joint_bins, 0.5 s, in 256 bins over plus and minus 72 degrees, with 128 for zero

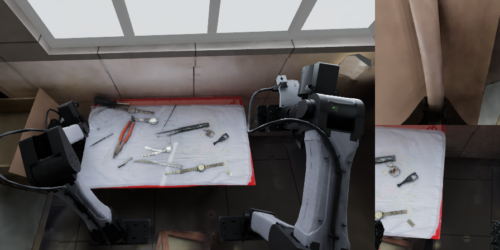R joints -13 78 98 -84 -7 -13, 280 -272 297, 44 2 -90, 1 -100 -1, 94. L joints 24 121 65 14 -60 54, 362 552 67, -1 94 -35, -3 -35 -94, 13. Camera 7 -25 821, 45 0 -89, -3 -100 -2

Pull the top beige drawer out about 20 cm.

128 128 128 128 128 128 255 123 126 127 120 125 120 0
